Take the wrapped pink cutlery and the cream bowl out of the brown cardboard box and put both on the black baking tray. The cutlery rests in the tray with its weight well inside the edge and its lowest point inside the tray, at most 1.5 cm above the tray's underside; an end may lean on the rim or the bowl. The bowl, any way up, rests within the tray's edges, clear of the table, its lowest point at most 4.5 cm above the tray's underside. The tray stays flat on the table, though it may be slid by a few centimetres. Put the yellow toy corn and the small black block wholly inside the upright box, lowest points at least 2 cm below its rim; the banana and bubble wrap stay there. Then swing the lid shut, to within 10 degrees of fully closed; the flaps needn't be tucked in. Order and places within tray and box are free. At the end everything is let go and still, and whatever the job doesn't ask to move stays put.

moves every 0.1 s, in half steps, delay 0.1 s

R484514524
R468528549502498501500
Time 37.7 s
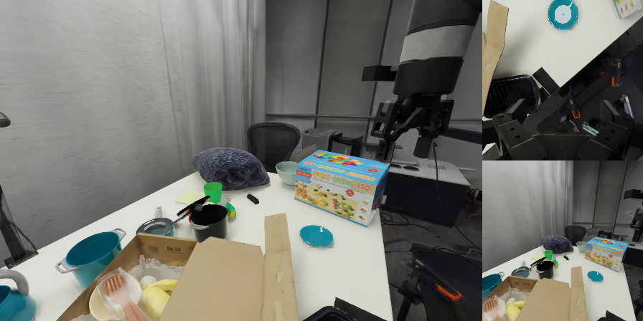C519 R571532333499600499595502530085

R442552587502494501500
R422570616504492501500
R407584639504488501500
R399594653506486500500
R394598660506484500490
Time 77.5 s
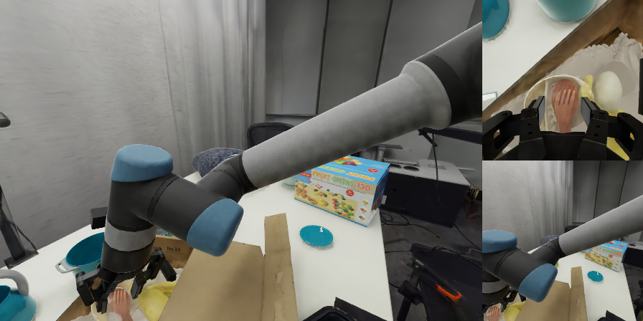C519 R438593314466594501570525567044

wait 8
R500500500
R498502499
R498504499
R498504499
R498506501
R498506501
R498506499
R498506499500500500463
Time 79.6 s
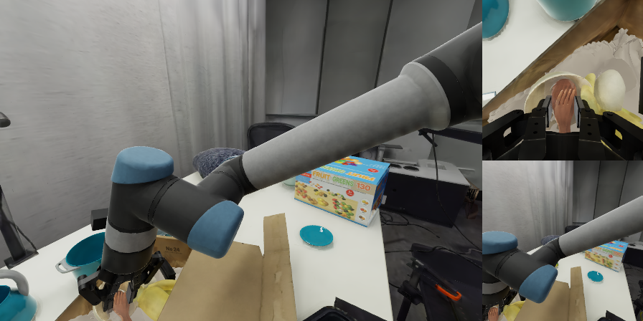C519 R438593314466594501570525567026

R499504502500500500474
R499504502
R499504502
R499504502
R499504502
R499504502
R499504502
R499504502
R499504502
R499504502
R499504502
R499504502
R499504502
R499502502
R500500500
R502498501
R502494501
R504490501
R504486501
R506482502
R506482502500500500479
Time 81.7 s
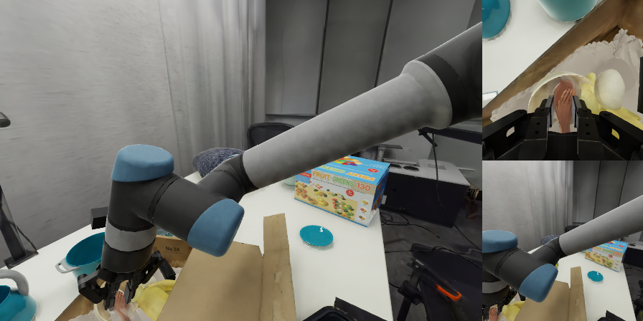C519 R438592313466594500569525567020

R506484502500500500481
R503488503500500500482
R501490502500500500483
R499490502500500500483
R499490502
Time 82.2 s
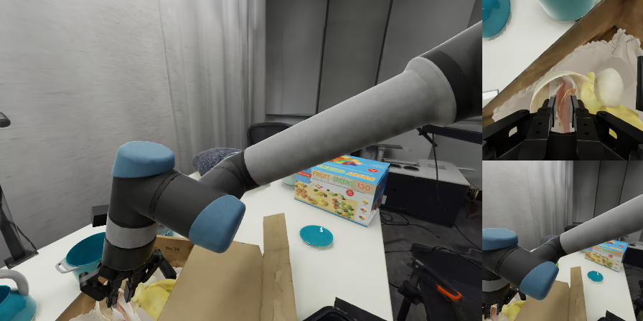C519 R439592313466594500569525567017

R499490502
R498490501
R498492501
R498492501
R498494501
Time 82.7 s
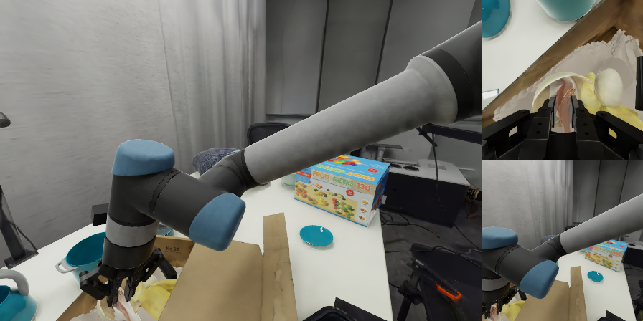C519 R439591314466594500570525567016

hold
hold
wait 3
R502500499502502501490
R502496499503502503490
R506490500506504506490
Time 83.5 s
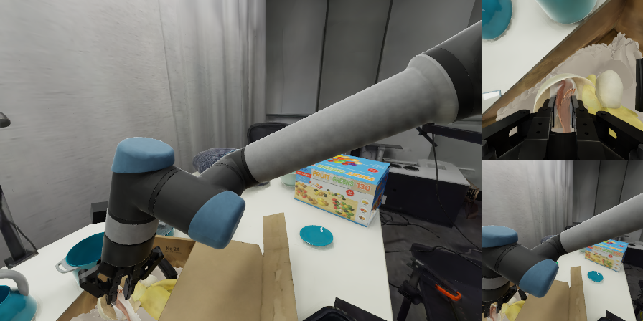C519 R439590314466594501570525567016

R509486499510506509490
R511480497514506510490
R514474496515508513490
R512466495515508513490
R510458495514506510490
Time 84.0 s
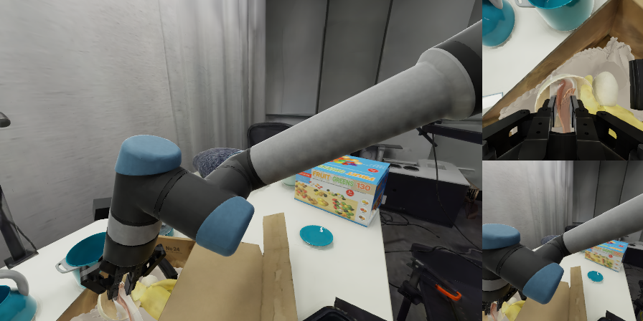C519 R440587314461592507570525567016

R505450497508504507490
R501444498
R494436500499500498490
R487430500495498494490
R483426501490494491490
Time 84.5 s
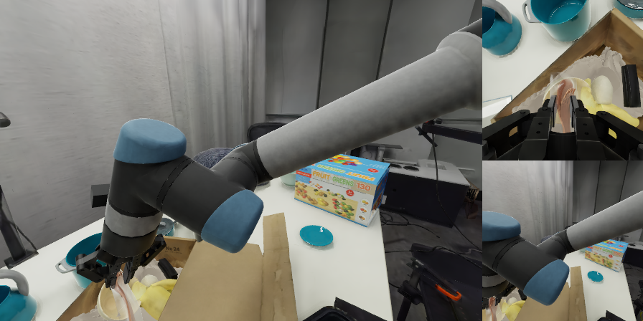C519 R440580314458590511571525566016

R482424503487494488490
R482432503485492487490
R484440504485492487490
R489454503488494490490
R491470501490496491490
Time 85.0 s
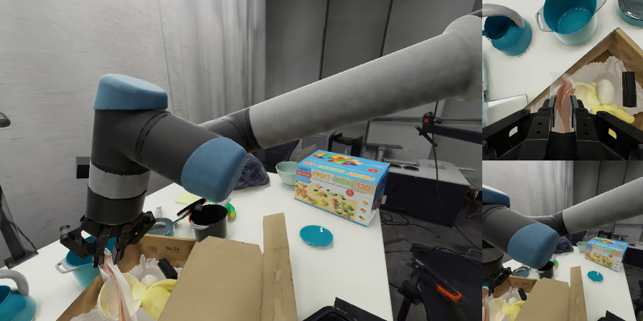C519 R437568315463593504570525567016

R496486501494498494490
R498498501495498496490
R498504499
R500508500
R500510500
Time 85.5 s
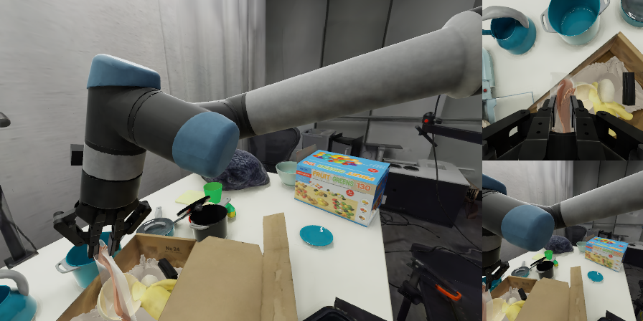C519 R436564315465594501570525567016

R500510500
R500508500
R500506500
hold
hold
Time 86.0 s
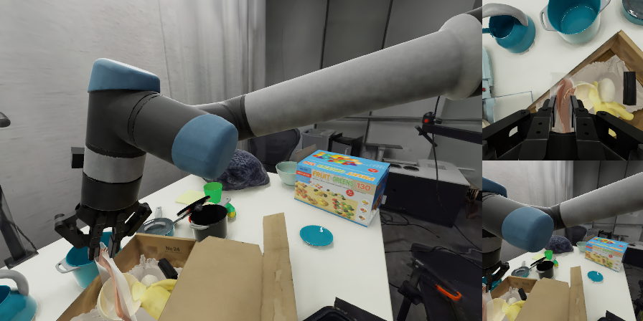C519 R436565315466594500570525567016

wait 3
R528486498503508497490
R558474495504514495490
R605474490505530489490
R646476486509544486490
R679488482508560480490
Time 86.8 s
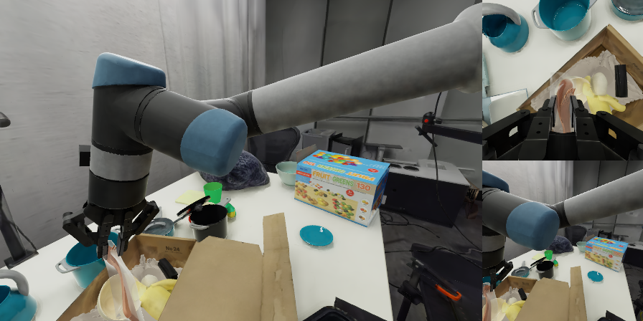C519 R442564315468595503574523563016

R703502481510574474490
R716510478509586469490
R722514478509596465490
R726518479505602462490
R726522479502606461490
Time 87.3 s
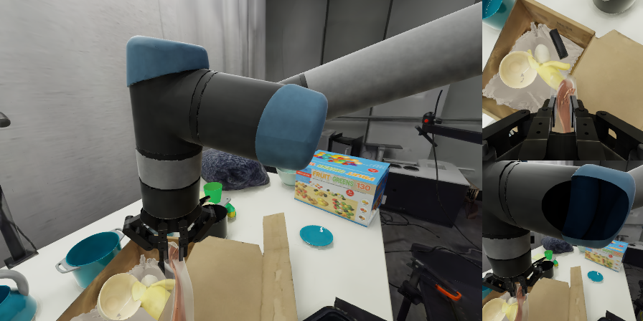C519 R472565313486598516595508530016

R727524477496610459490
R727526477491612460490
R728520474483618459490
R727514469479622458490
R725518469474622463490
